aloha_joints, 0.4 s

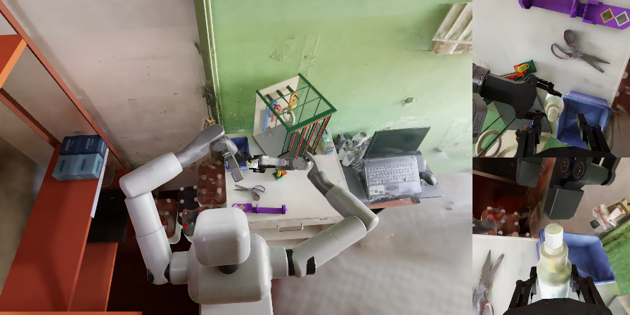R joints 82 65 -91 -95 44 -4 40, 491 -119 157, 33 82 -48, 89 -9 45, 40. L joints -127 13 114 -77 -36 -24 -63, 442 -75 248, 8 -40 -91, -17 90 -41, 50. Camera -133 -25 1241, 52 -1 -85, -5 -100 -1
[-2.217, 0.231, 1.982, -1.350, -0.631, -0.415, -1.095, 0.69, 1.431, 1.140, -1.588, -1.659, 0.775, -0.078, 0.694, 0.56]

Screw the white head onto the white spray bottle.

[-2.197, 0.329, 2.030, -1.372, -0.844, -0.333, -1.101, 0.69, 1.393, 1.181, -1.590, -1.709, 0.858, -0.042, 0.625, 0.00]
